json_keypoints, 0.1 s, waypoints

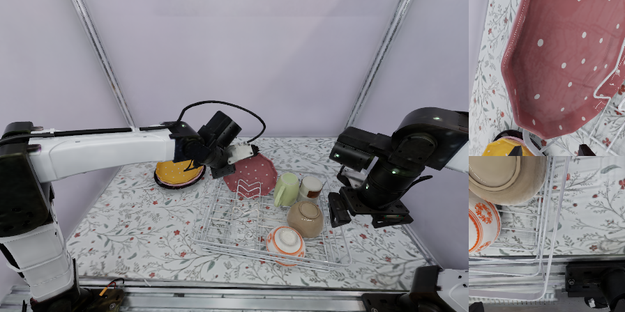R 131 -262 190, -1 -1 -100, -1 -100 1, 94. L 344 40 181, 61 -26 -75, -79 -26 -56, 40. Camera -93 8 579, 77 2 -64, 2 -100 -1
{"right": {"points": [132.0, -260.7, 309.6, 131.3, -204.8, 189.2, 130.6, -318.4, 190.1]}, "left": {"points": [270.1, 70.4, 270.8, 320.2, 31.8, 164.5, 367.1, 47.5, 197.6]}}

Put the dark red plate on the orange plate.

{"right": {"points": [132.7, -260.9, 309.8, 131.4, -204.9, 189.4, 130.7, -318.5, 190.2]}, "left": {"points": [270.4, 66.6, 295.1, 325.8, 18.7, 195.4, 371.2, 37.2, 229.8]}}
